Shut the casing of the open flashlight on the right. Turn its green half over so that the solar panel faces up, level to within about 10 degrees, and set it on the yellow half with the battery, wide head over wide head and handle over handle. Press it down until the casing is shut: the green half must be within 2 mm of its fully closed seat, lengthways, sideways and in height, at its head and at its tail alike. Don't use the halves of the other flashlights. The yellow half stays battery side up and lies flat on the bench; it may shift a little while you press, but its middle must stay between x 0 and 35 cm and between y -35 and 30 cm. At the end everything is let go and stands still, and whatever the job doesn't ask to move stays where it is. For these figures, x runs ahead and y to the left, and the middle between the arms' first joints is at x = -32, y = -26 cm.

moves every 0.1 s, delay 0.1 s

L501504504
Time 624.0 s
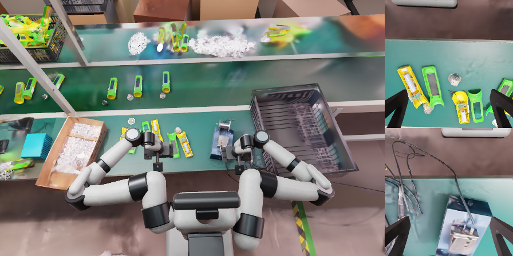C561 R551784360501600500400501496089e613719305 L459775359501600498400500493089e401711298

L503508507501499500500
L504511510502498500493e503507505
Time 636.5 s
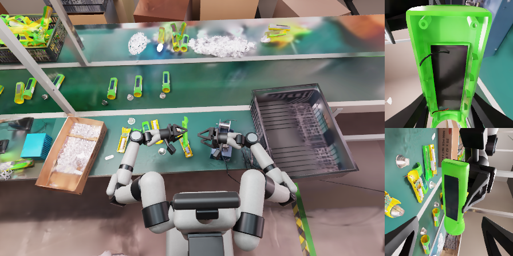C561 R506771385403522514478402501069e594753310 L490774395594525525475597498041e422753308

R492495502500500509500 L505490499500501490490
R495497501500500505500 L503494499500501494490
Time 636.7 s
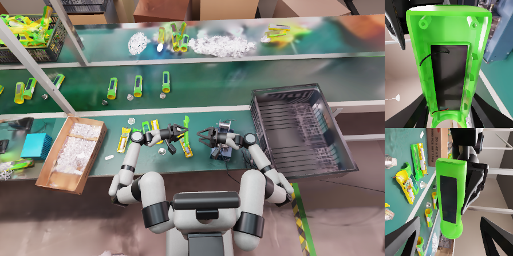C561 R504770386402514515486401501067e591756310 L492772395596517524482598499041e424755309

R497497500501500504500 L502494500501500496490
R497497500500500504500 L502493500501500495490
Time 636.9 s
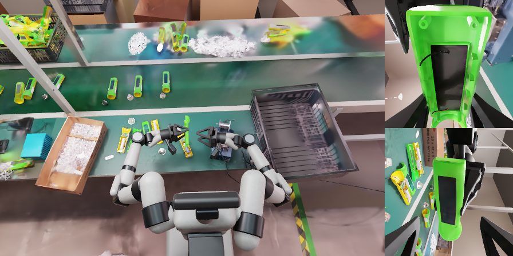C561 R503769386402510515490401500067e590757310 L492771395596514524486599499041e425756309

R497498500500500504500 L502495499500501495490
R497497500500500504500 L502494499500501495490
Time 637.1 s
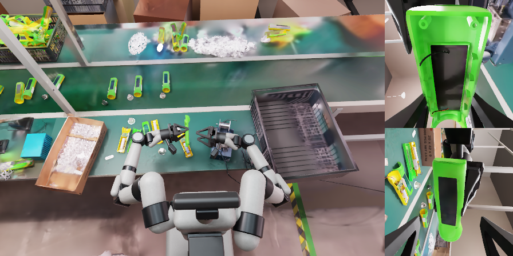C561 R503768387402509516491400500067e589758310 L493770394597511524489599500041e426756309

R497498500500500504500 L501494500501501495490
R498499501500500504500 L501494499501501495490
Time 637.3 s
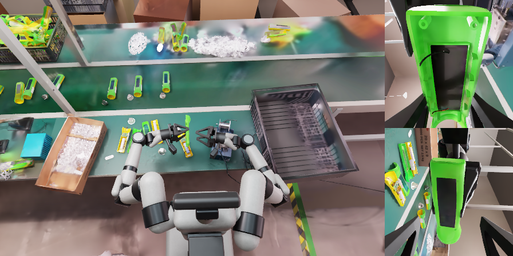C561 R502768387401506516494400500067e588759310 L493769394597507523492600500041e427757309

R497498501500500504494 L502495499500500496490
R497498501500500504494 L502494499500500496490
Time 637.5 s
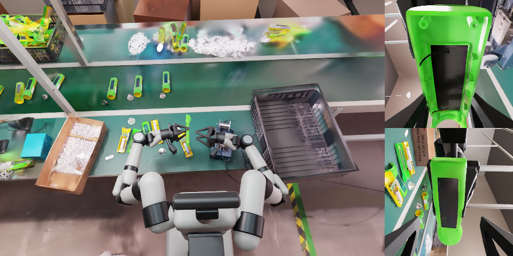C561 R502768387401503516497400500064e587760310 L493769394597506522494600500041e427757309

R497498500500500503500 L501494500500500496490e509508500
L501494500501500496490e508507500
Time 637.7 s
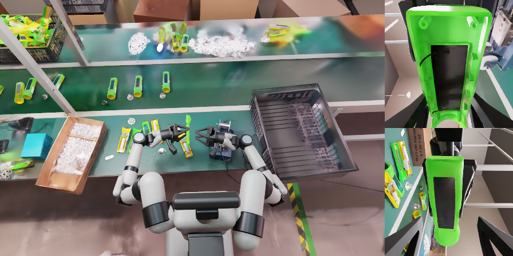C561 R501767388401501516499400500061e586760310 L494769394597504523495600500041e428758309

L502498499
hold
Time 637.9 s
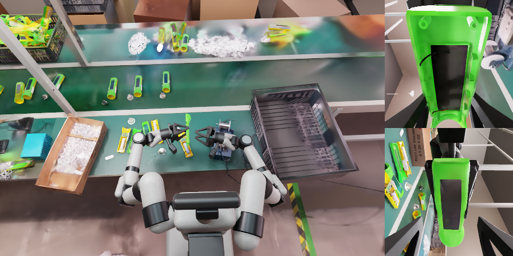C561 R501767388401501516499400500061e586761310 L493767394597502523498600501041e429759309

hold
hold
